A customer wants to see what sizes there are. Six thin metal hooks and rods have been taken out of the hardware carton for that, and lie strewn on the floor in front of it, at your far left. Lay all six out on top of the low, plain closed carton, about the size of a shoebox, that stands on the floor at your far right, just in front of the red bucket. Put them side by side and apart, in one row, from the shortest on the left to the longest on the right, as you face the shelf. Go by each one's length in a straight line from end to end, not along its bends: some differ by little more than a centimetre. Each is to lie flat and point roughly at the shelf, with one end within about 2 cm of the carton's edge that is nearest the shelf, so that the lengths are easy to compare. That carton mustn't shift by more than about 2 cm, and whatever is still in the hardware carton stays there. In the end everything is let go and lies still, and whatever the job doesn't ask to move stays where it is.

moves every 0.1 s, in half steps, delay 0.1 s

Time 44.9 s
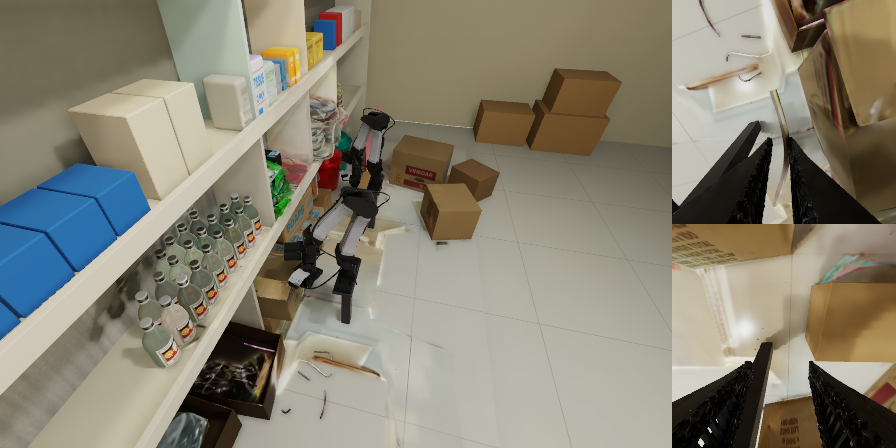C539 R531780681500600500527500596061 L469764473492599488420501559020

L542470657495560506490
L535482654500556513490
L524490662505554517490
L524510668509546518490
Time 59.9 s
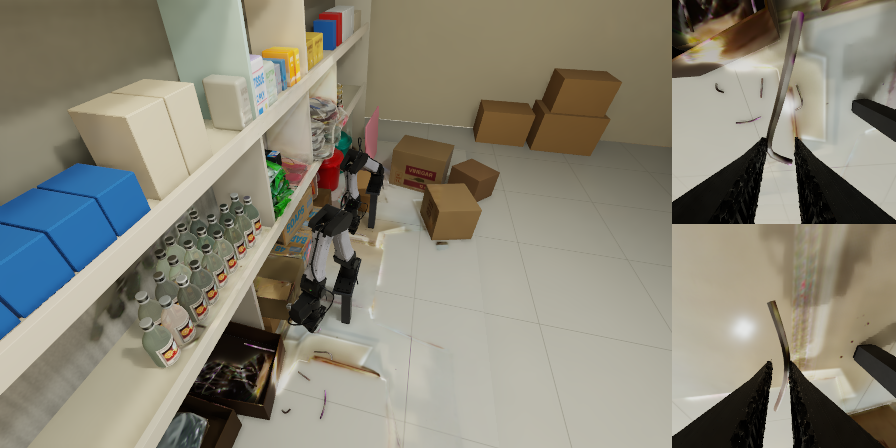C539 R526814615507600507531491595021 L473777431495600494545508589031

R475418599483486513490 L532362651511482486490
R477424607485484513490 L545392674510480485490
R482428616489482512490 L555416682510476483490
R486434623491480511490 L568450689508472483490
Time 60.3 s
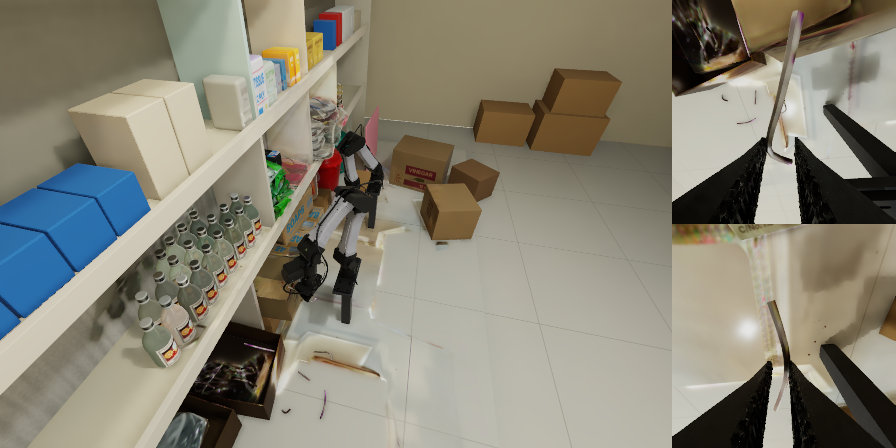C539 R525801636505600503535496594021 L470755453493600496547507588031

R488438629493476510490 L574470681504466484490
R499446640496474507490 L577498671500460487490
R514456648499468502490 L571512658497452490490
R531472649499464498490 L565536646494446495490
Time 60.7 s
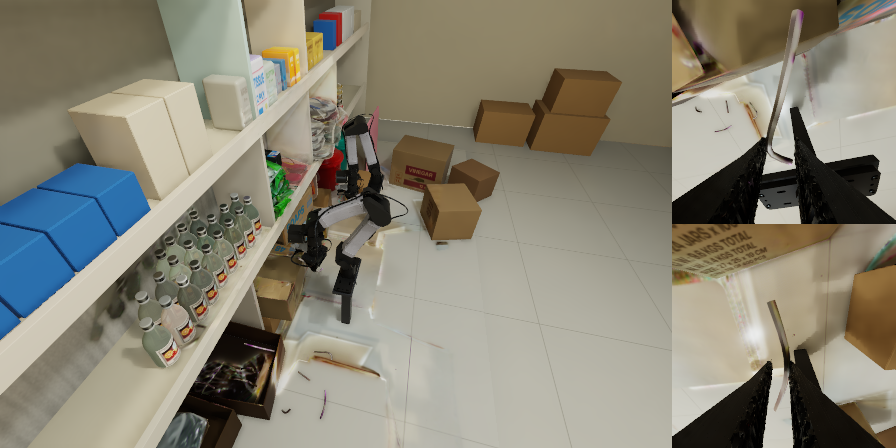C539 R525792660500600500542500591021 L478752486499600500553500585031

R537482650499458498490 L555552646494444502490
R532490651500456500490 L546574649496446509490
R523492658502456501490 L533586657501448516490
R528498659500458500490 L521596658511450522490
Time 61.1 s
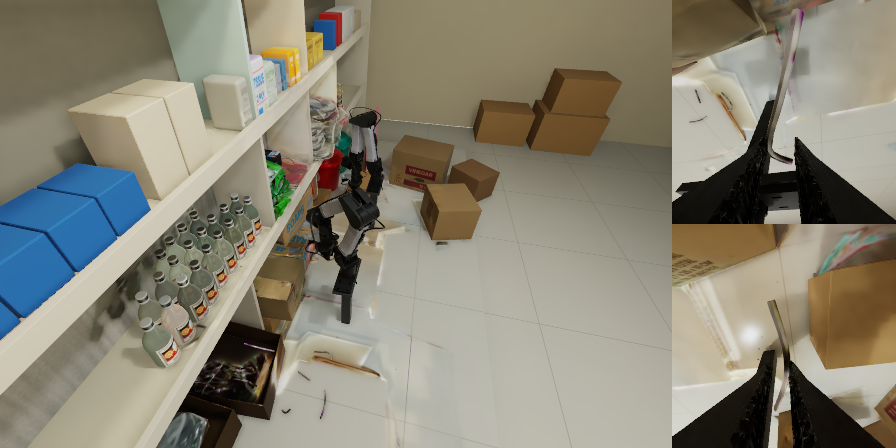C539 R532790690500600500541500591021 L494764510509599489547506588031

R535500654499462498490 L513598665520454525490
R539500655499468498490 L510600676526462526490
R540500653498472499490 L510602691530468523490
R542500650497476497490 L516606689531472520490
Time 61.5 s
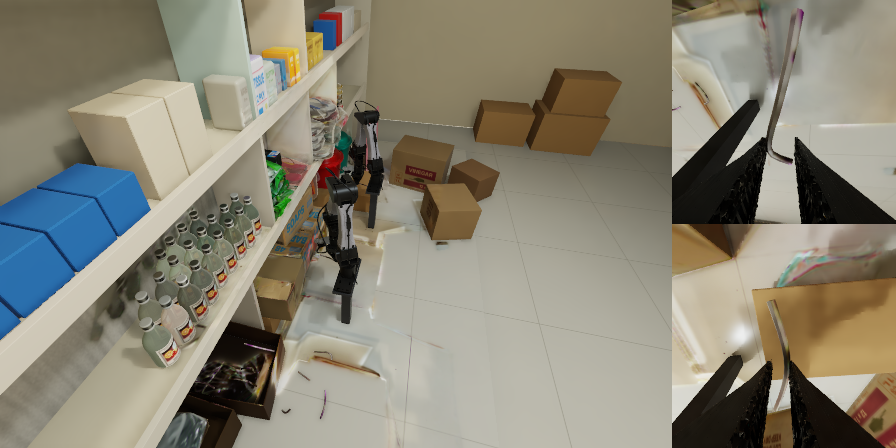C539 R538791717500600502535499594021 L502784527507599485537511592031

R541500648495478497490 L522608681528476519490
R544500645495482497490 L530610668525480516490
R548502644495484497490 L536612660523484514490
R554502643493488498490 L540616651520486513490
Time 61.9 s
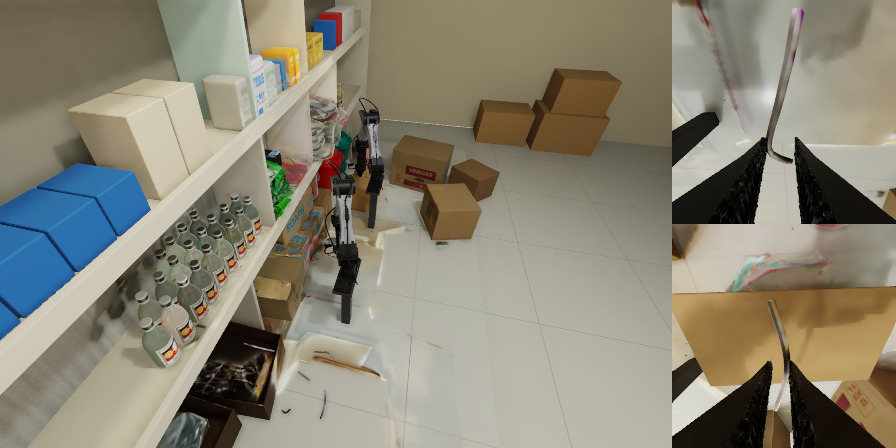C539 R545793742499600503532497595021 L508803546505599489532509594031

R555502640491490496490 L542616644518488511490
R547516618491490496490 L536614625516488512490
R538532593491490496490 L529612606514488511490
R521544542489490497490 L511586574511488509490
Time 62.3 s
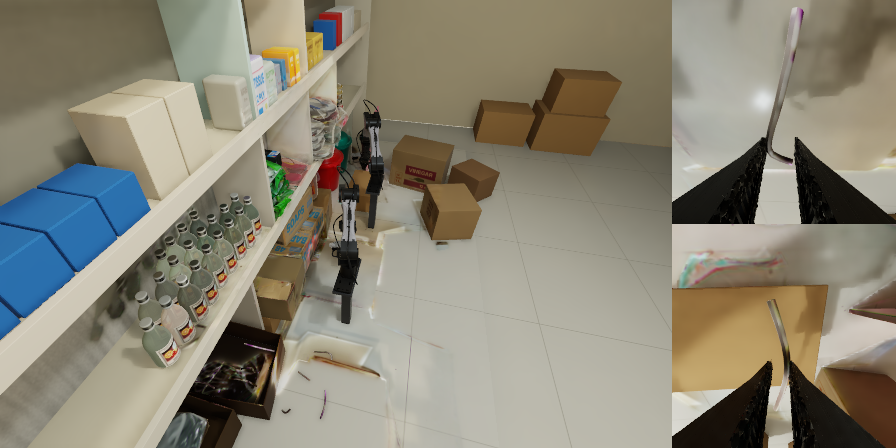C539 R553796768500600505531495595021 L517826565504600494531505595031

R510548512489490497490 L498564549509490510490
R498532494491490496490 L485532534507490510490
R490518501495490497490 L479516535509490510490
R489502512499492498490 L478500540511490509490
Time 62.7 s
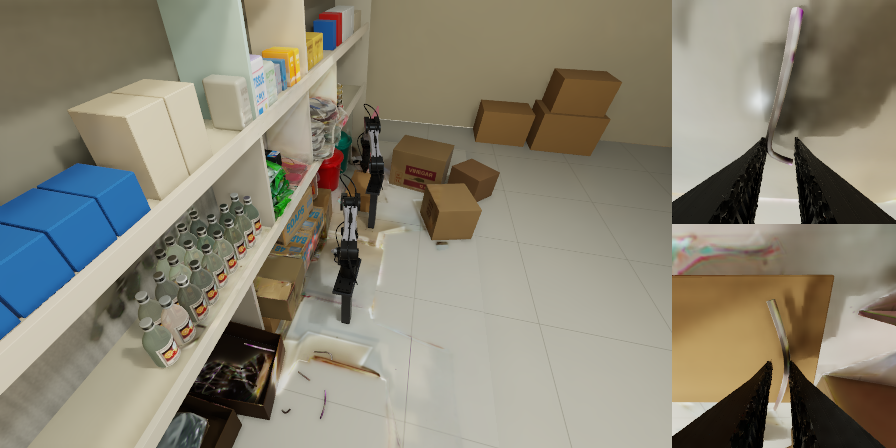C539 R555805769500600498529502596021 L519840568504600493529506596031

R492494515501492498490 L482492537511492509490
R494492514501494498490 L483488536511492509490
R495492510501494498490 L483488534511494509490
R494494508501494498490 L483488534509494510490
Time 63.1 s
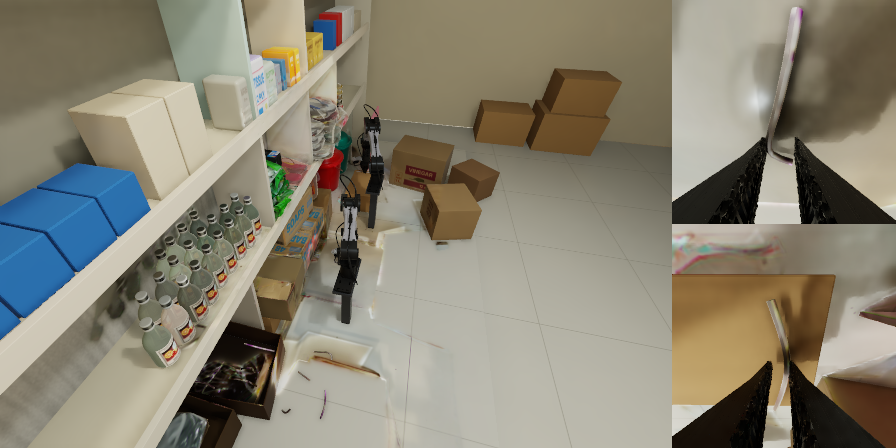C539 R555805770500600499529501596021 L519840568504600494528505596031

R494494508501494498490 L482488532509494510490
R494494508501494498490 L482488530509494510490
R493494506 L484488523507496508490
R494498502 L484490517505496509490
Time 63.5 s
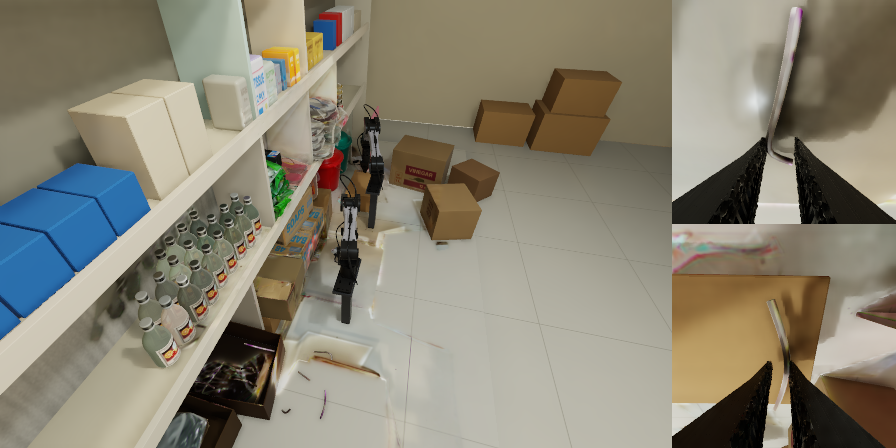C539 R555804772501600500527500596021 L519840570503600496527503596031

R497500497 L488490516504498507490
L492490515504498505490
L495490512
L497490511
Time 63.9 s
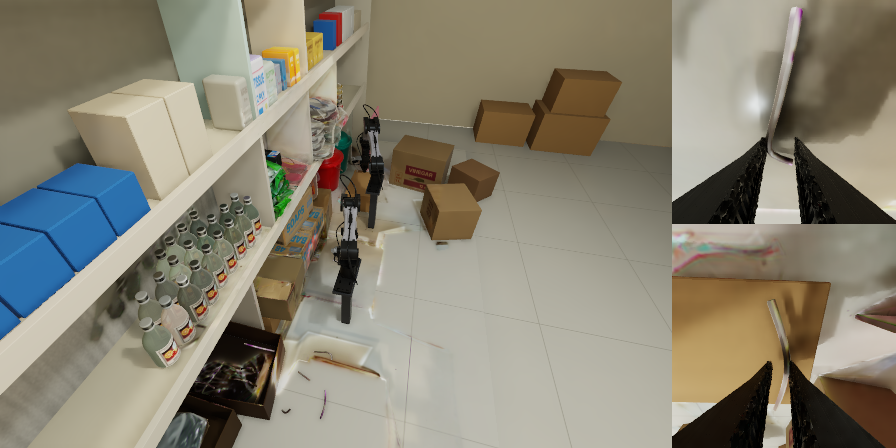C539 R554804771501600500526500597021 L517840571500600497525503597031

L499490511
L501490510
L503492510
L502492508
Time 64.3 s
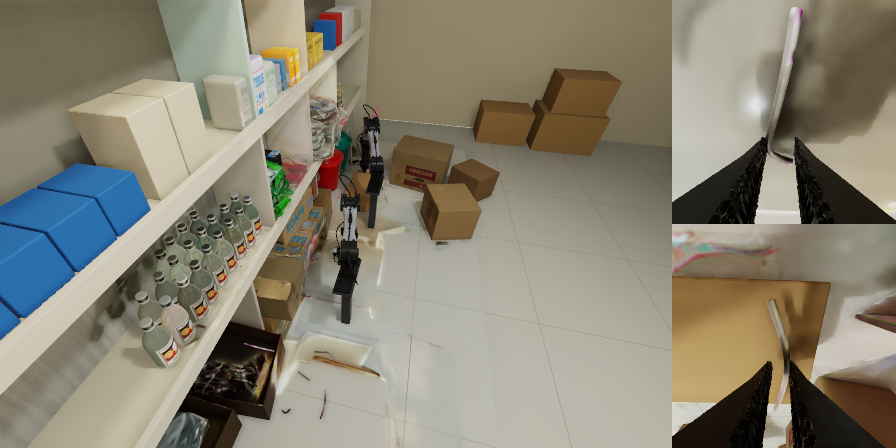C539 R554804771501600500526500597021 L517840571500600497525503597031

L502494506
L501496504
hold
hold
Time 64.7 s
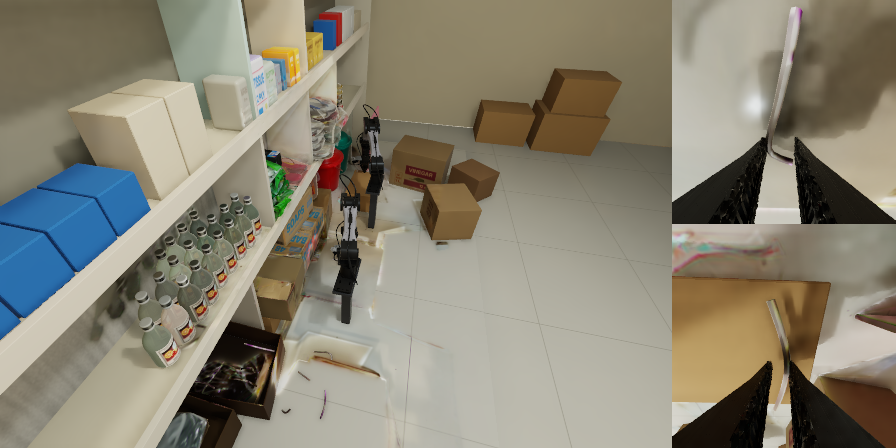C539 R554804771501600500526500597021 L517839572500600498525502597031

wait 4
R496504501 L501504498
R494508502 L501506498
R492512502 L501510498
R490514503 L500512494
R491512505 L501514489
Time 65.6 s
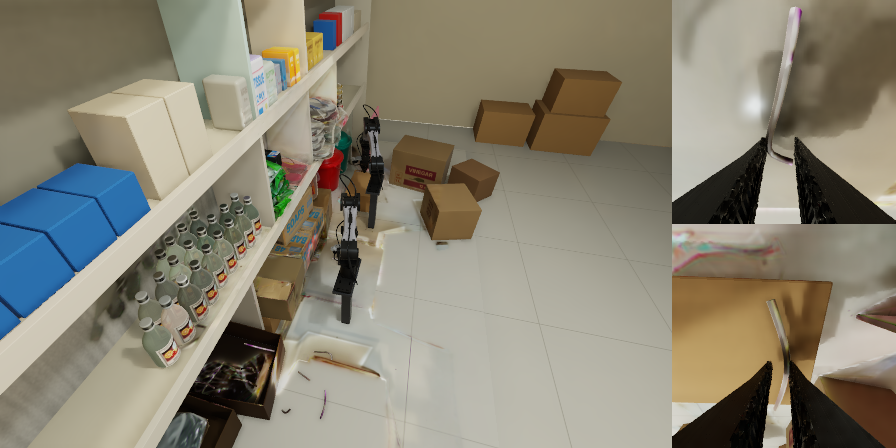C539 R554805771501600499526501597021 L517838574500600500525501597031

R492508509 L499516484
R493502512502500501521 L501516483496502499521
R493502512502502501521 L501516483496502499521
R493466533511502501518 L501488512504500499519
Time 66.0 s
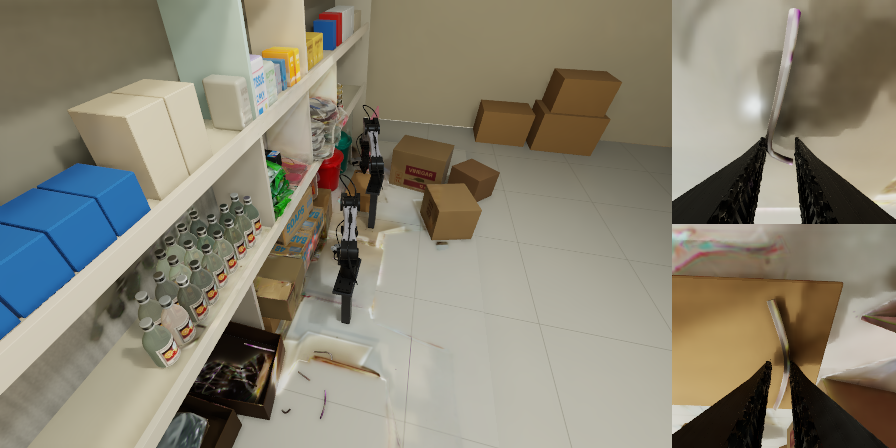C539 R554806770501600498525501597040 L517838574500600500525500597050

R492432550520502503500 L505458540512500499500
R491416542517502501500 L504436536512500499500
R492400538517502501500 L502416529510498497500
R485396498511502501500 L488404472501496498500
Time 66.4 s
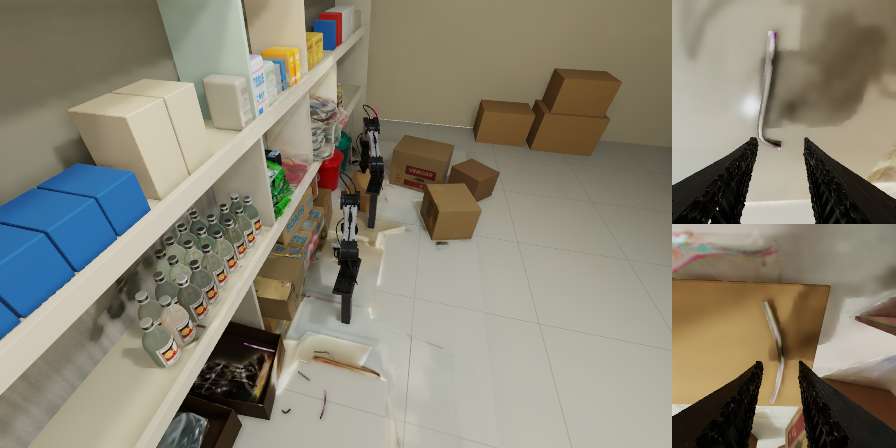C539 R554803772501600501525499597040 L517833579500600504525496597050

R480406452504502501500 L474406418491492498500
R469442392498502501500 L455412367485488500500
R461472368498502501500 L446414357487484500500
R457486367502502501500 L443408360491482498500
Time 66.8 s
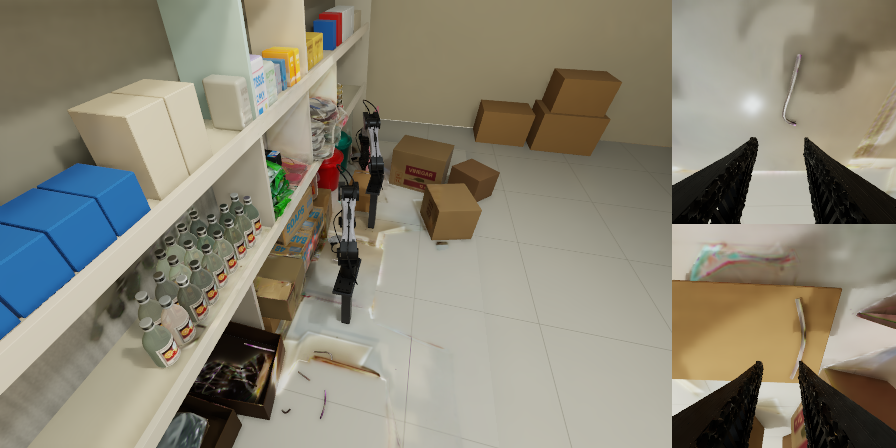C539 R551794760501600497524502597040 L513816567500600501521499598050

R457486381509504502500 L442402373498482499500
R456476398518506503507 L442394386502482499500
R454468407522508504507 L443392390504484499500
R452466408523508506509 L442392386502482499500
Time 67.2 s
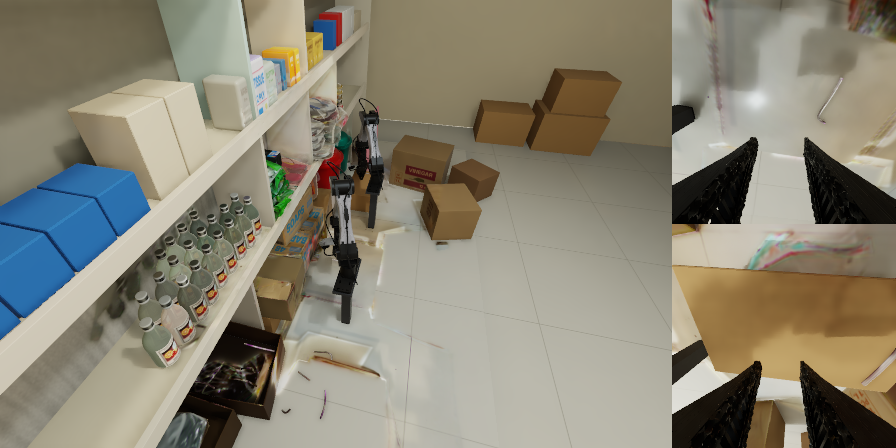C539 R545795731503599490523509597045 L502798546500600499507501600050

R450470406523508506505 L444394373496480499500
R451474402521508506507 L446398357491478496500
R449476398519510507505 L449404346486476494500
R451478396517512508508 L450410337483472490500
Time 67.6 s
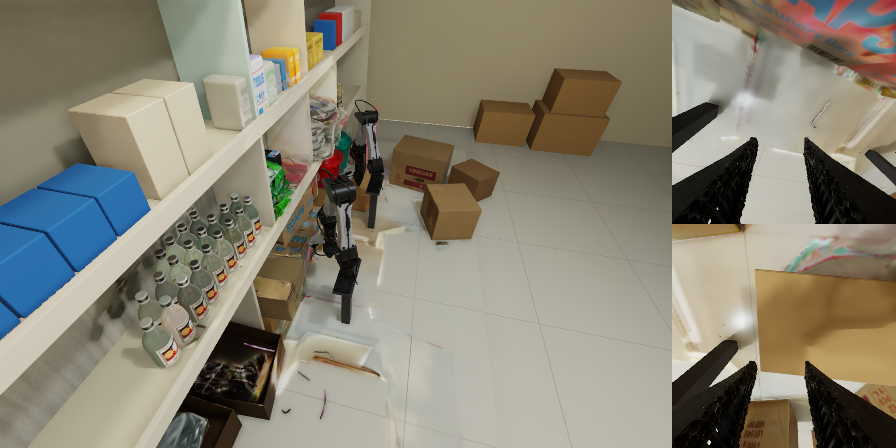C539 R539792706505600493520506598055 L486776530496600507486492599050

R450480394517514510505 L458416333480472487500
R451484389515516510507 L469430324480468483500
R452488385514518511505 L479440321482466480500
R451490383512520511508 L490458322486462479500
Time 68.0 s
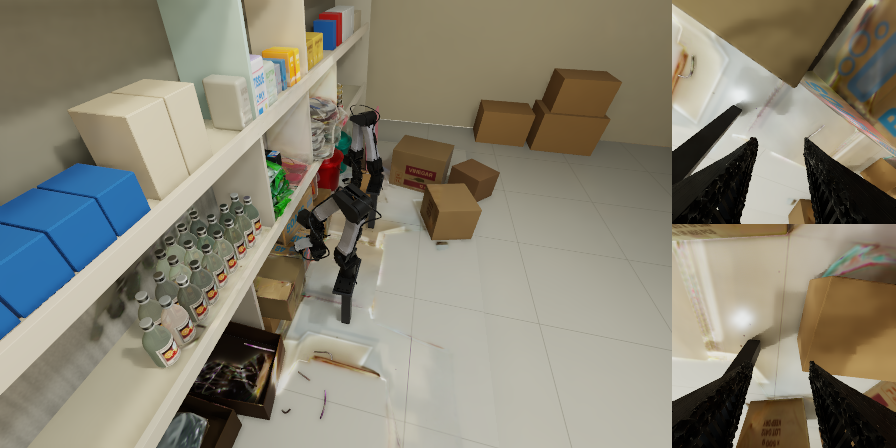C539 R533790683506600496516503599064 L473761504493600503457494590050

R454492378510524512505 L492468329492462481500
R457504373508528512507 L497490334497464484505
R462514369504532513505 L501508339500466487505
R465528366502536514508 L506534348504472491500
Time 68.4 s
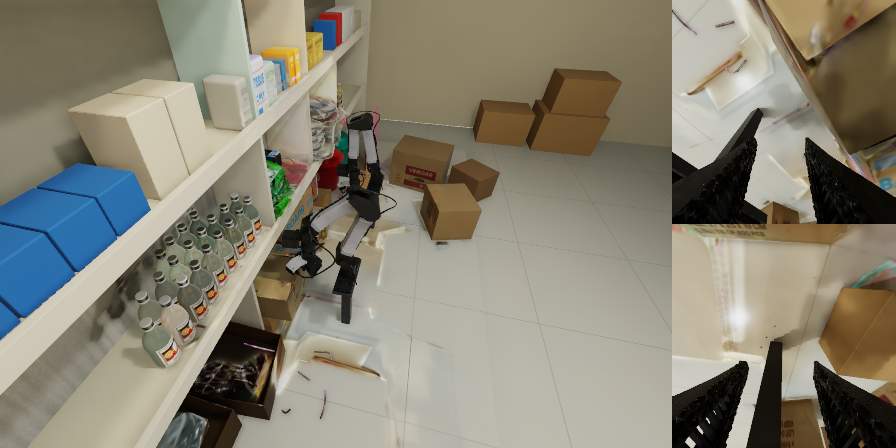C539 R528790661505600501510499600073 L470758473498600498427500568054

R471538365499538511505 L505556353504474493500
R464546361497538511507 L497576355502480501500
R447548355494538516505 L486586352498482509500
R448552349492534515508 L483598349495486512500
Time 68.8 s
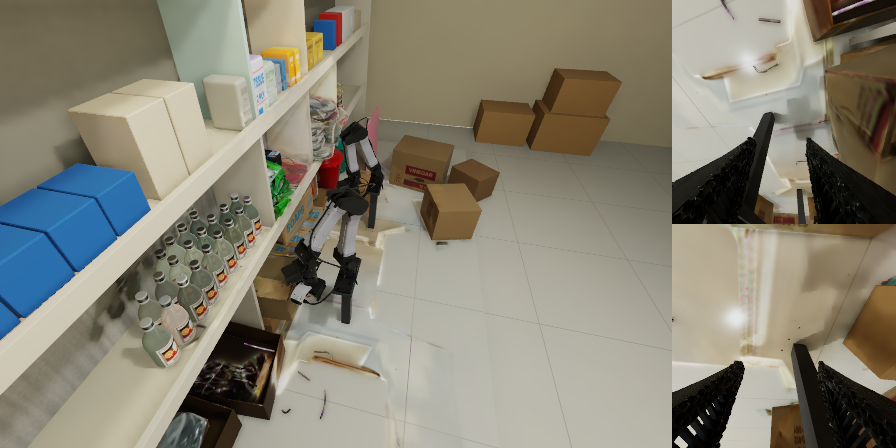C539 R528797643506600504512495599081 L476766453507600503414505550054

R459552352491532511505 L484604344491486513500
R468554355492528507507 L486612346489488514500
R476556359493524504505 L493616346489488512500
R481558364496520501505 L498622351490490509500
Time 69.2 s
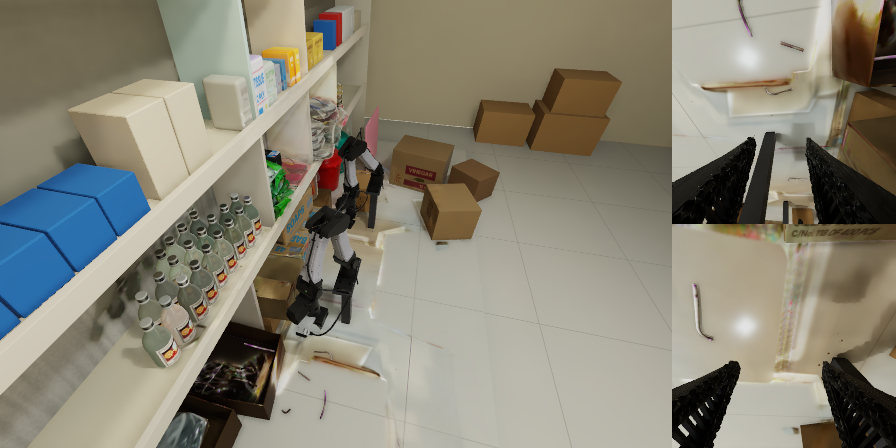C539 R520807618500600501518499598090 L477783431506600505407504536054

R490558372499518498500 L504624355490490507500
R496558378503514495500 L512628363492490507500
R501560383505512494500 L521632371495488504500
R504564386507510494500 L529636377497488503500
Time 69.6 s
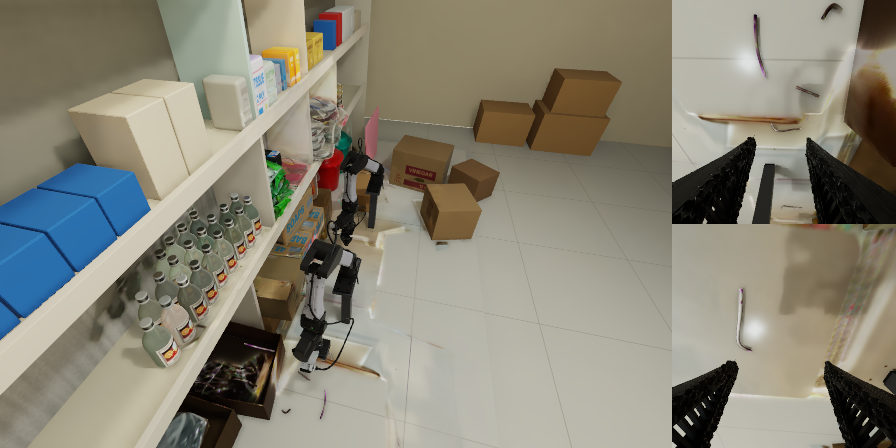C539 R516819590498600497521503598093 L480804404503600501403502524054

R506568392507508494500 L533638384499488502500
R509572424508508493500 L528640411501490502500
R510574457508508493500 L523642435504494501500
R513562494510508493500 L515624481508498500500
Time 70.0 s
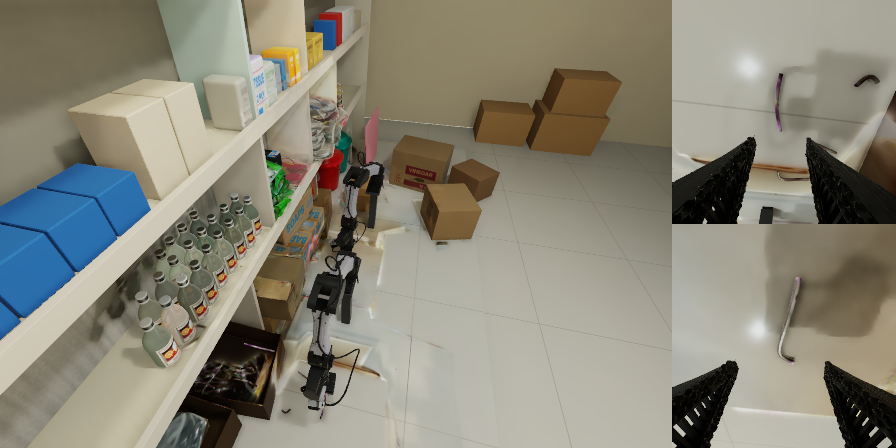C539 R515830572498600496522504598093 L485824381501600496401502514054

R513552509508508493500 L508604514512502499500
R506534513507508494500 L501576539514504498500
R498522507503508497500 L495560539512506499500
R495516504501506498500 L495550539510506499500
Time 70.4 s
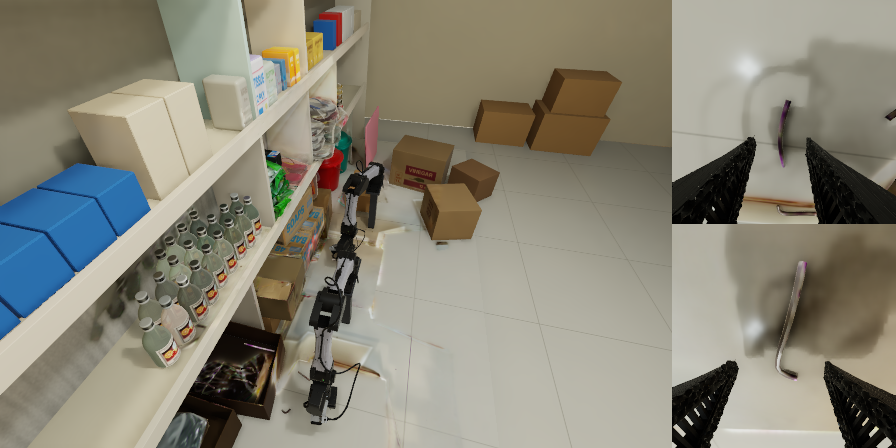C539 R516838573500600500523500597093 L485834379501600496401502513054

R497516503499506498500 L495548539510506499500
R499514504 L497546538510506499500
R499512504 L497546538510506499500
R498510501 L497542538510506499500
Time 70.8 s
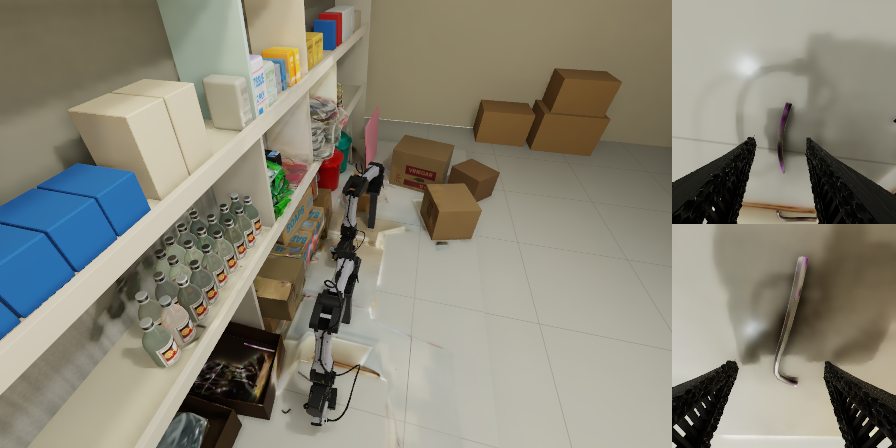C539 R516840574501600500524499597093 L485836379501600497401502513054

R495506497 L497538538510506499500
R497504497 L497536538510506499500
R495504497 L497536538510506499500
R497504497 L497536540510506499500
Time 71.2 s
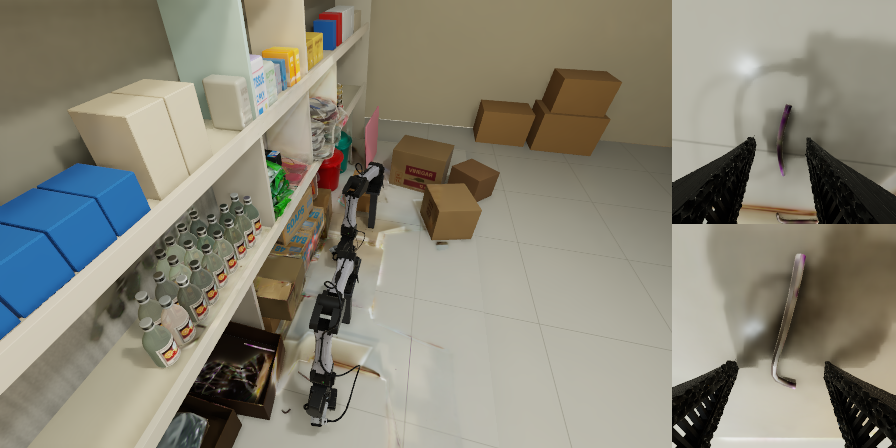C539 R516840574501600501524499597093 L485836378501600497401502513054

R495504497 L498536542510506499500
R497502497 L499530538510504499500
R495502497 L497518524506504500500
R495500497 L495506510
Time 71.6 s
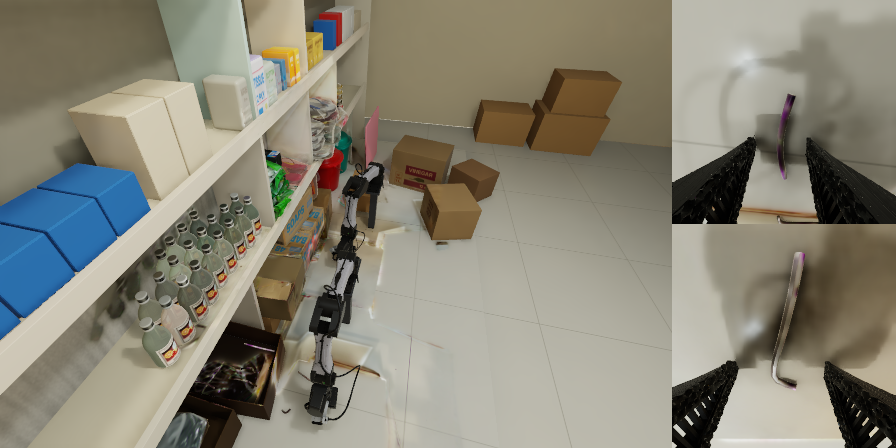C539 R516840574501600500525499597093 L486841383502600500401502514054

R495500497 L495500506
R496500499 L497500505
hold
hold
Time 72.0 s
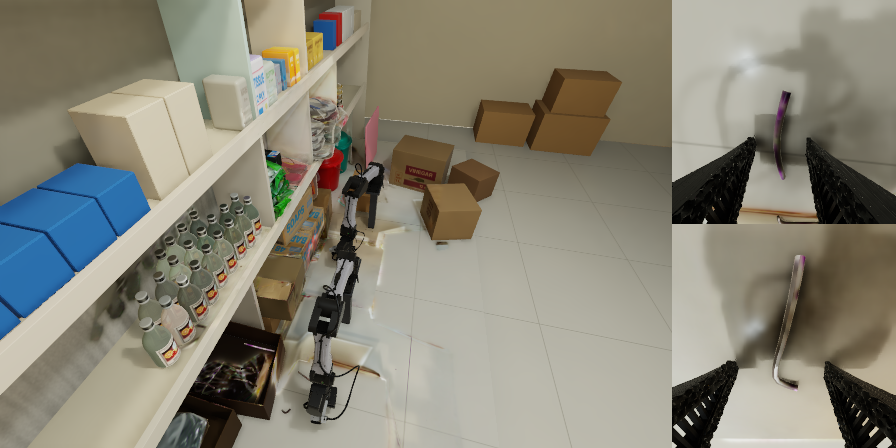C539 R515840574501600500526500597093 L485841383502600500401502515054

hold
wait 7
R500500500502500499489 L499500502500500500489
R500500500502500499489 L499500502500500500489
R500500500502500499493 L501500502500500500493
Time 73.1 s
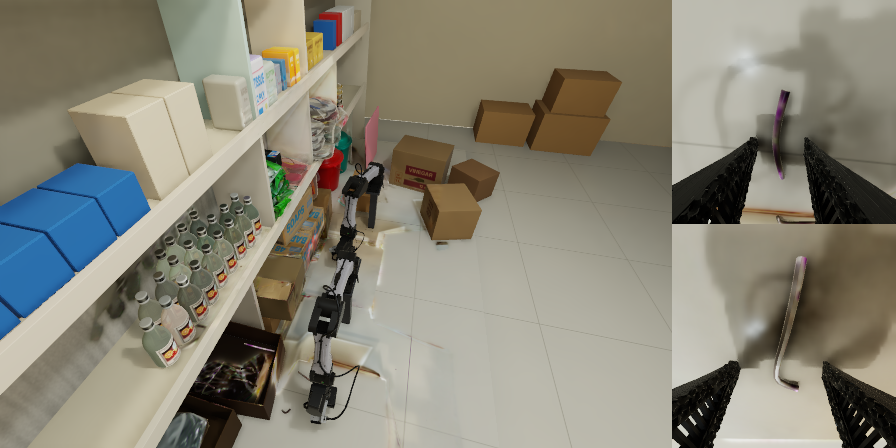C539 R515841573501600499526501597086 L485841383502600501401501515047

R504500505
R504500507
R504500507
R504500507502500499460 L502500499499500498460
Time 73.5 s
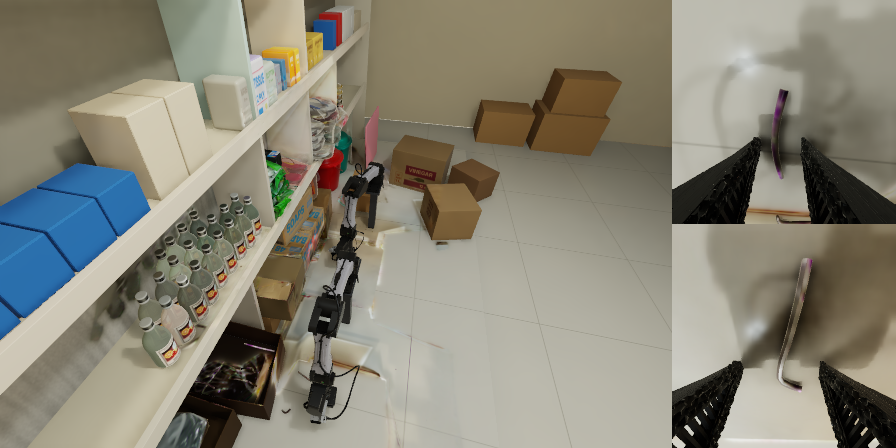C539 R515840573500600499526501597082 L485841383501600501401501515044

R504500505502500499460 L502500499499500498460
R504500505502500499460 L501500498499500498478
R504500505502500499460 L501500498499500498487
R503500503502500499466 L501500498499500498487
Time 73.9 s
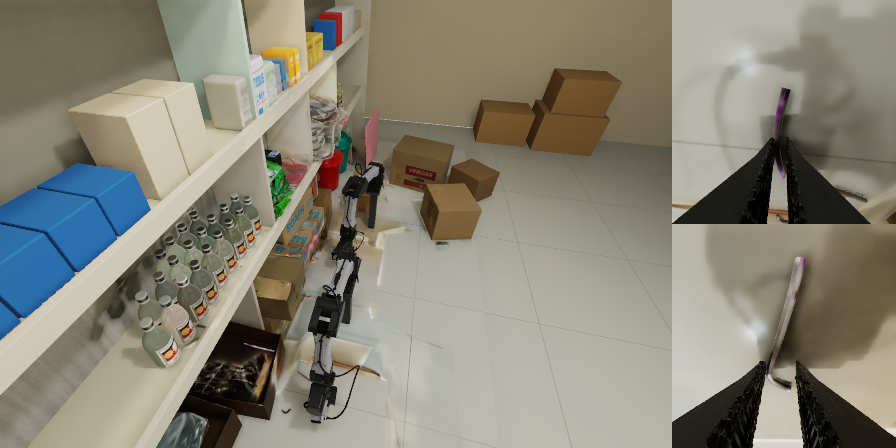C539 R515840573501600499526500597032 L485841384502600501401501515014

R503500503500500500469 L501500498499500498487
R503500503500500500469
R503500503500500500469
R503500503
R503500503
R503500503 L491470469492500502490
R503500503 L483438440485500504490
R489472476494500502490 L484416444485500504490
R475442449487500506490 L483394449485502504490
R476424453487500506490 L482370489488506503490
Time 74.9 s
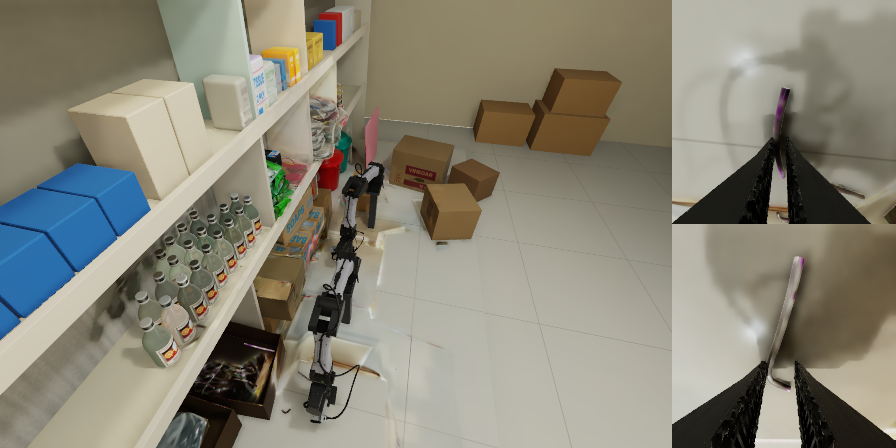C539 R515840573501600500526500597032 L485836383501600500401501515014

R476406455487500506490 L481362526492510502490
R483394484489500505490 L476366574496514501490
R490392515493500504490 L466374591494518502490
R499404567497500503490 L463376596490520503490
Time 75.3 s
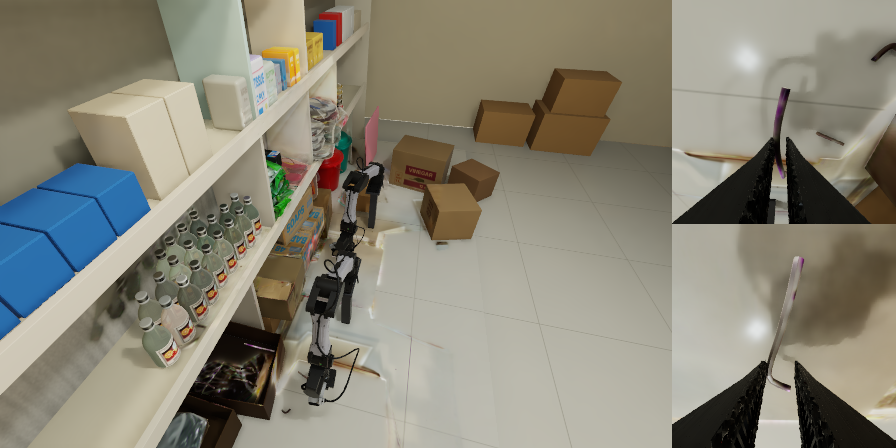C539 R517830577502600501526499597032 L484819399503600506402502521014

R498416592495498504490 L461374588488518503490
R494422602491498505490 L460368576483518507490
R488422593487494506490 L457364573481516508490
R481418576482492511490 L460366583484516509490
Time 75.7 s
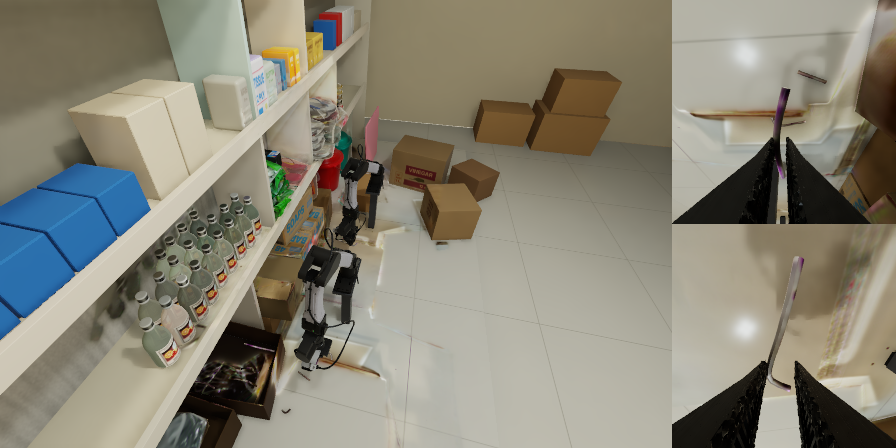C539 R522820600506599508529490595032 L480803418505600507406502534014

R473414566479490514490 L462368592488518508490
R472414569479490514490 L472376610493520504490
R471416573479490514490 L478382625496520501490
R475420580481490514490 L485390640500524500490
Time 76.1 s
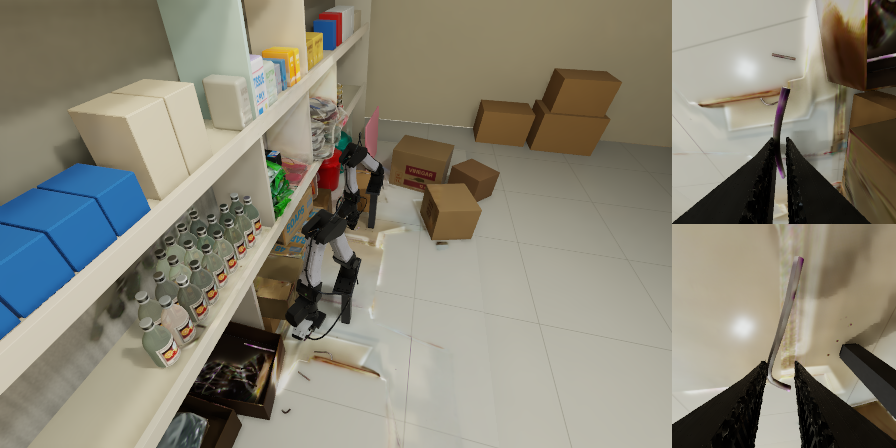C539 R525807622507600506531492595032 L473780437501600499414501550014

R477424586484488515490 L493396648501526498490
R482428595487486514490 L506410657503530497490
R484432601489484514490 L514422663503532495490
R490438607491480513490 L530446668504536493490
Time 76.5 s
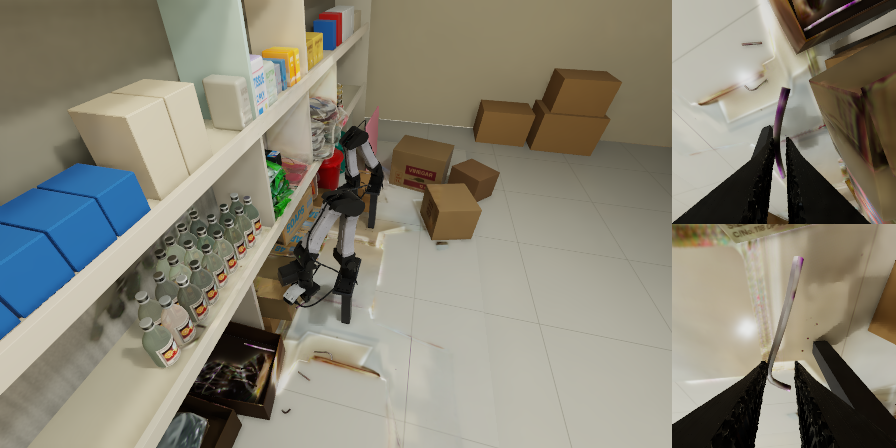C539 R527797639505600502535496594032 L468767458498600498427500568014

R499442617495478510490 L539462670504538493490
R512452626498474507490 L555486665502538493490
R524460633499470502490 L557500660501538496490
R535476634500466500490 L565520650499534498490
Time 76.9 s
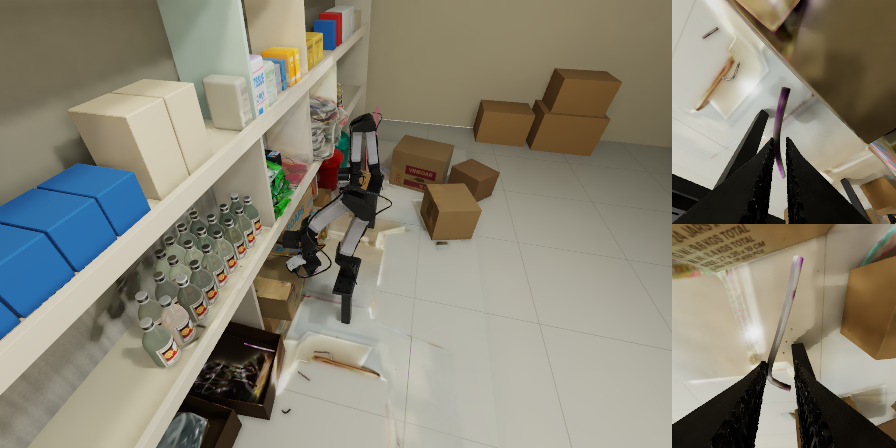C539 R528788660501600499541500591032 L472762488501600499456502590014

R539488634500462500490 L565536644502532499490
R536496637501458502490 L564560635503526503490
R523498650504458505490 L559572637509524508490
R515502660506458507490 L554584643514518511490
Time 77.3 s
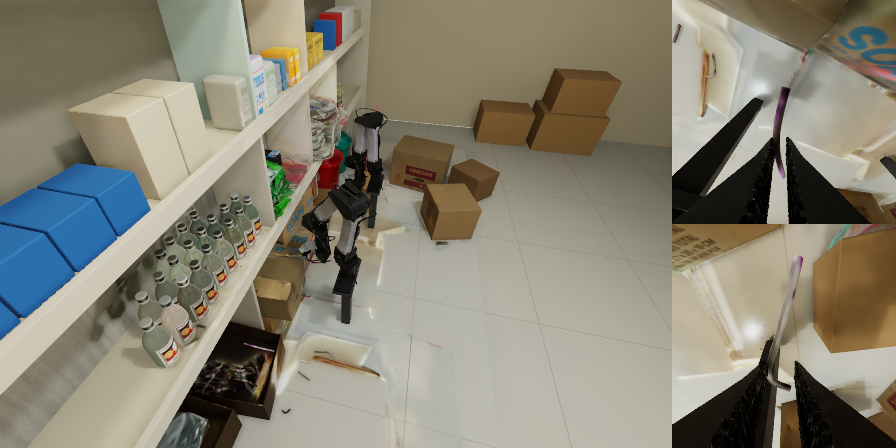C539 R538787681503600497543502590032 L486769509506600492487509599014

R519502665508462506490 L550590650518516511490
R527504663507466504490 L541596661522512510490
R532506659507470502490 L536596679528510511490
R533506657504474501490 L537600685530510510490
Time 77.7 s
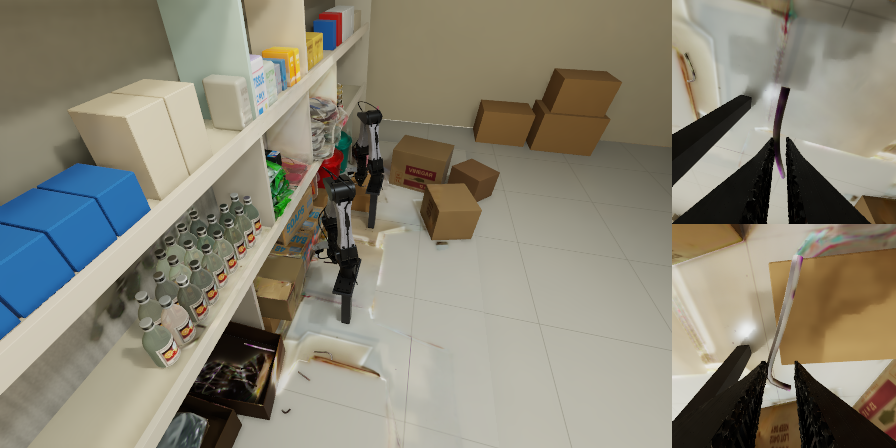C539 R542789705501600498536502593032 L499786524504599486506514599014

R537508654504478501490 L543602677529510506490
R541506655502482499490 L549606667524510503490
R546506651502486499490 L552608658521510502490
R548508649499488498490 L556610650517510501490
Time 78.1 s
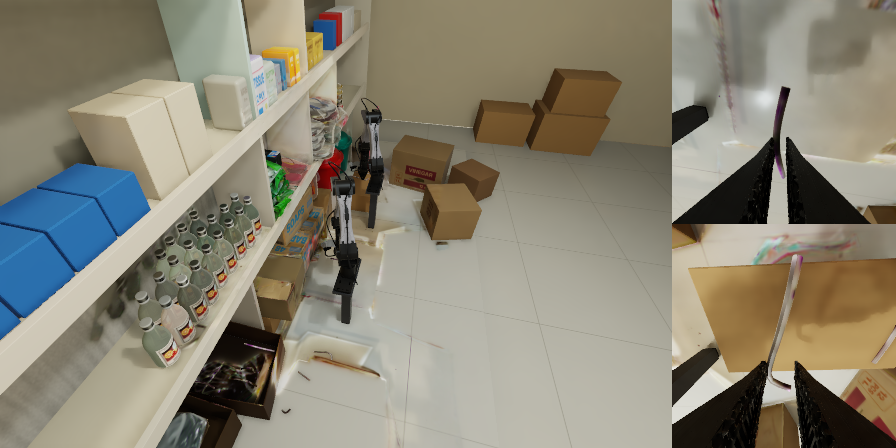C539 R549792730500600500532500595032 L507805546501600491517509598014

R550510644499490498490 L562610640515510502490
R539526612498490499490 L551610618513508500490
R532542580498490499490 L540608595508506500490
R519546538495490497490 L521588556
